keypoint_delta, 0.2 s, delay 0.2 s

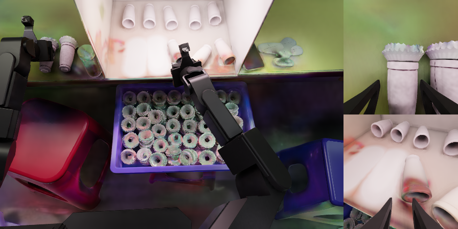R 40 692 519, -33 48 81, 93 0 38, 30. L -441 710 571, -2 83 56, 100 -1 5, 61. Camera 750, 3 91 42, 100 -3 0

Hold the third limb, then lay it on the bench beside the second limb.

R494517524496504497505504500 L499462455524488507515486531
